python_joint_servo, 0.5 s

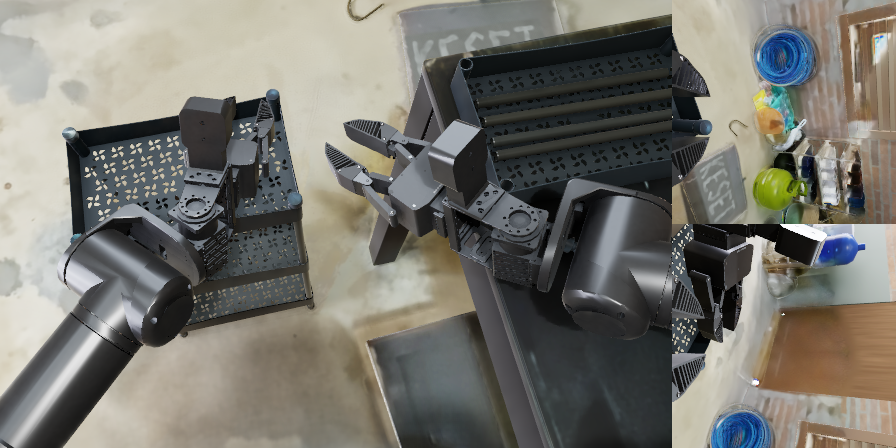R joints 131 -122 -97 -114 -59 -3 -15, 488 -54 813, 70 66 -29, 69 -73 0, 29. L joints -25 25 -45 -92 42 23 29, 600 62 723, 88 -23 -41, -26 -97 -1, 34. Camera 147 -4 1467, 35 -4 -94, -12 -99 0
right.servo_j([2.280, -2.121, -1.686, -1.989, -1.028, -0.049, -0.259])
right.gripper.move(0.029)
left.servo_j([-0.442, 0.435, -0.783, -1.611, 0.738, 0.400, 0.501])
left.gripper.move(0.034)

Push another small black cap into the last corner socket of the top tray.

finish()
